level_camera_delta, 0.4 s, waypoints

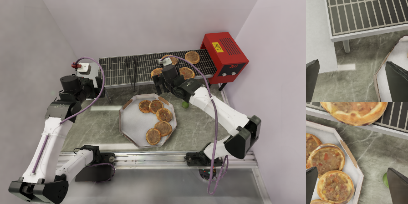R 79 593 469, -19 59 79, 93 -16 34, 85. L -284 563 421, 6 44 89, 100 -4 -5, 81. Camera 856, 1 86 51, 100 -1 0

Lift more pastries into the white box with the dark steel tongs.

R448471530515510506501 L484504484501498504499
